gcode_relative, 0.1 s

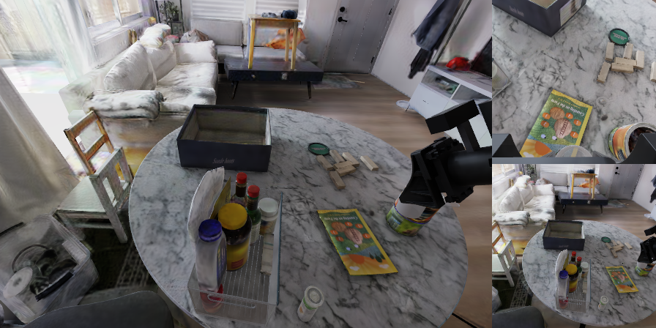R 465 -70 204, 68 -15 -72, -14 -99 8, 43. Camera 439 399 516, 59 -51 -63, -62 -78 6

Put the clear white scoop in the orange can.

G91 G1 X-4.2 Y-14.1 Z4.1 A-0.4 B0.3 C-5.4 S36.1
